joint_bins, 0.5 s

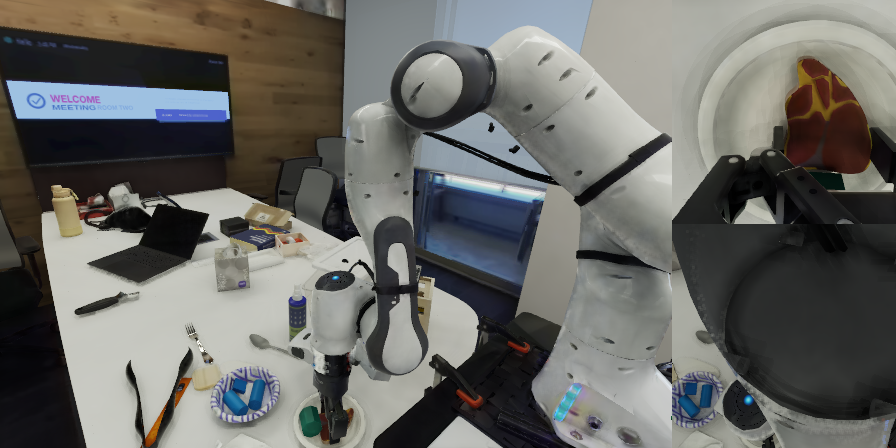R joints 33 49 -3 -136 -28 185 -9, 349 248 13, 0 1 -100, -91 41 0, 63. Camera -35 584 637, 71 -63 -33, -66 -75 2

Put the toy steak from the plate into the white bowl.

120 95 130 101 124 122 124 67
